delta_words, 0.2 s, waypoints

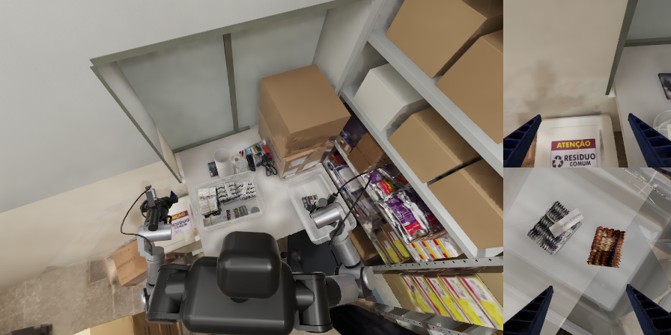R 352 1140 278, 20 94 29, 82 0 -58, 87. L -450 1065 361, -27 55 79, 95 1 31, 103. Camera 1277, 0 90 43, 100 0 0

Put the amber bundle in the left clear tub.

R right 9 down 4 near 6 cw 3 close 1 L right 1 tipaway 0
